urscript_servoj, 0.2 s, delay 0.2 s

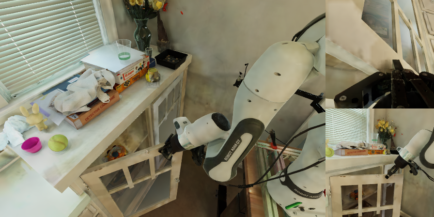R joints 3 17 1 -153 7 207 -6, 549 15 273, 59 0 -80, -4 100 -3, 0. Camera 427 396 932, 21 -69 -69, -96 -29 0
servoj([0.0513, 0.2980, 0.0094, -2.6677, 0.1196, 3.6185, -0.1028])
rq_move(255)

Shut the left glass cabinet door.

servoj([-0.0534, 0.3414, 0.0096, -2.5761, 0.0620, 3.5750, -0.0396])
